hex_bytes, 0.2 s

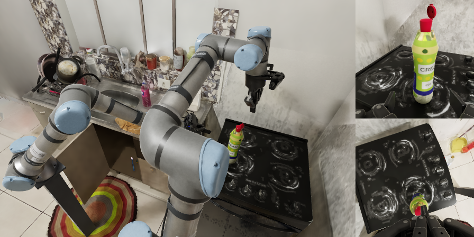R 317 542 671, 13 98 -12, -65 -1 -76, 0. L 172 763 709, 92 38 0, 0 0 -100, 88. Camera 1628, 0 66 75, 100 0 0

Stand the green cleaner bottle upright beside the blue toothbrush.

800800800800800800FFF7FA7FE7FE800800800000
